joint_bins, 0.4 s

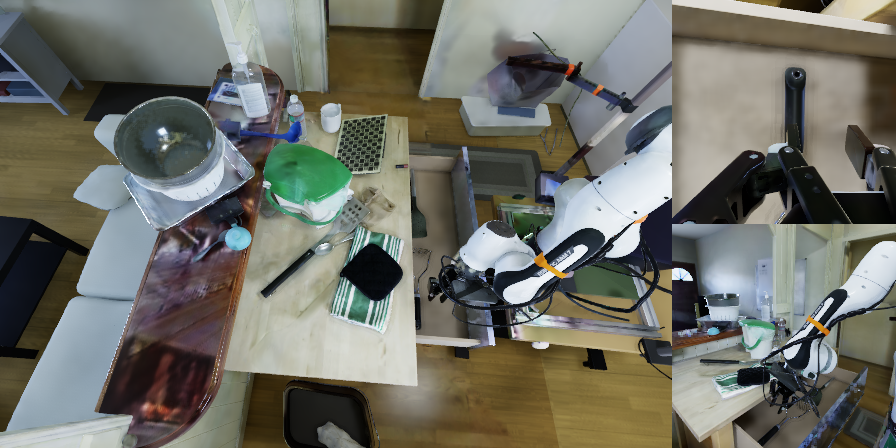R joints 27 -4 7 -156 57 170 64, 404 233 -17, 23 33 -92, 96 4 26, 40. Camera 706 513 1014, 5 -45 -89, -99 -11 0

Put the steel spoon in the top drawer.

88 98 138 145 78 88 190 115
